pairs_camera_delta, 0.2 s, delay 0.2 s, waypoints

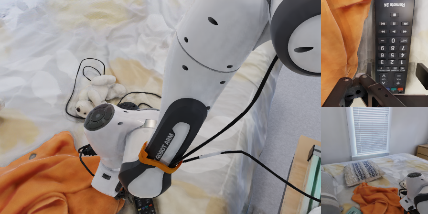R -48 243 868, 22 65 73, 95 -32 1, 70. Camera 840, 0 -66 -75

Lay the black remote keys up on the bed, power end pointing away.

position x=-3 y=+5 z=+8 rotation rx=+0.2 ry=-0.7 rz=+0.7
